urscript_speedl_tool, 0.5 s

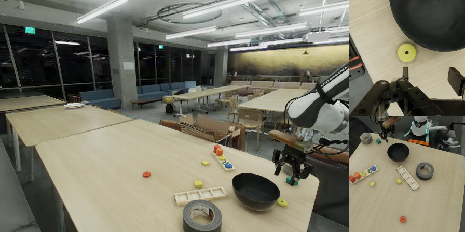R 428 419 580, -25 96 -7, -35 -3 93, 56. Camera 508, 0 26 96, 100 1 0

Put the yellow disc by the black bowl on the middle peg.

speedl(in_tool([0.000, -0.009, 0.073, -0.05, 0.04, 0.25]), a=5)
rq_move(86)
